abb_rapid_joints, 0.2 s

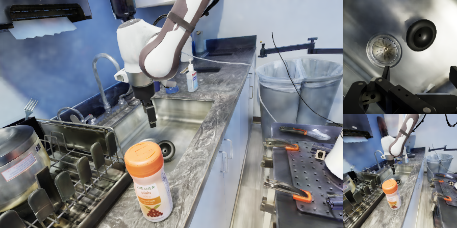R joints -1 23 2 -117 -17 145 -25, 623 -18 196, 11 -15 -98, -61 77 -18, 87. Camera 267 524 542, 39 -80 -46, -92 -36 -15
MoveAbsJ [-1.3,22.7,1.5,-117.0,-17.2,144.8,-25.5], vmax, fine, tool0;
g_MoveTo 87.4;

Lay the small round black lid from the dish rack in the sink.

MoveAbsJ [-1.6,23.3,1.9,-116.5,-16.0,144.2,-26.1], vmax, fine, tool0;
g_MoveTo 87.6;
